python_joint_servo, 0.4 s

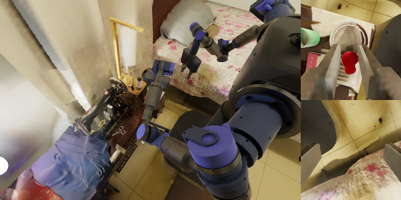R joints 117 -77 -103 -112 29 128 -17, 318 -231 251, 4 8 -100, 86 -51 0, 70. L joints 43 95 -35 -78 -37 91 0, 429 -24 228, 7 -27 -96, -97 -25 0, 19. Camera 124 574 1071, 29 -48 -83, -85 -53 1
right.servo_j([2.044, -1.342, -1.803, -1.960, 0.510, 2.231, -0.296])
right.gripper.move(0.070)
left.servo_j([0.749, 1.651, -0.612, -1.367, -0.654, 1.583, 0.004])
left.gripper.move(0.019)

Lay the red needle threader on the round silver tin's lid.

left.servo_j([0.718, 1.699, -0.596, -1.254, -0.658, 1.527, 0.027])
left.gripper.move(0.017)
